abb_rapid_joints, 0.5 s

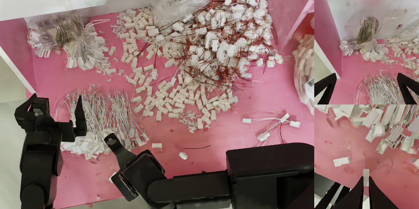R joints -46 11 99 -103 -52 -56 68, 294 48 25, 16 14 -98, 66 -75 0, 8. L joints -4 -5 1 106 5 -1 -31, 442 225 118, 94 -2 -34, -2 -100 0, 99. Camera 117 -10 1053, 33 1 -95, 3 -100 0
T_ROB_R: MoveAbsJ [-46.1,11.3,98.8,-102.6,-52.0,-56.0,68.3], vmax, fine, tool0;
T_ROB_R: g_MoveTo 7.9;
T_ROB_L: MoveAbsJ [-4.3,-4.9,0.6,106.1,5.3,-0.6,-31.4], vmax, fine, tool0;
T_ROB_L: g_MoveTo 98.9;

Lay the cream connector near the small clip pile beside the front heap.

T_ROB_R: MoveAbsJ [-45.3,11.5,98.6,-101.2,-52.4,-54.6,67.1], vmax, fine, tool0;
T_ROB_R: g_MoveTo 3.4;
T_ROB_L: MoveAbsJ [-4.5,-4.8,0.5,105.9,5.1,-0.5,-31.0], vmax, fine, tool0;
